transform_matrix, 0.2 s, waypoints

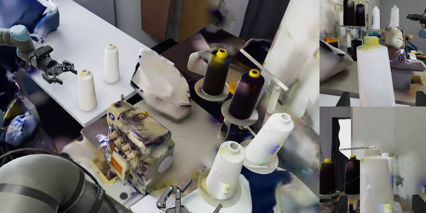R 364 -624 383, 98 0 20, 0 -100 1, 87. L 485 205 141, 17 -98 -2, -98 -17 3, 87. Camera 49 -720 1014, 51 43 -74, 69 -73 5
right matrix: -0.202 0.001 0.979 0.364 0.006 -1.000 0.002 -0.624 0.979 0.006 0.202 0.383; gripper: 0.087
left matrix: 0.037 -0.984 0.173 0.485 -0.016 -0.173 -0.985 0.205 0.999 0.033 -0.022 0.141; gripper: 0.087

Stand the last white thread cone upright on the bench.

done
